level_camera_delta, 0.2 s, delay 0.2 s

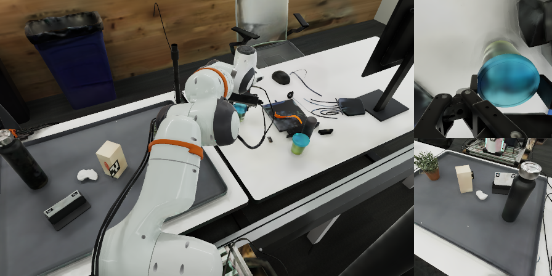R 160 826 969, 5 98 17, -96 0 29, 71. Camera 892, 0 73 68, 100 0 0

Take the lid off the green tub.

R498471495499500500459
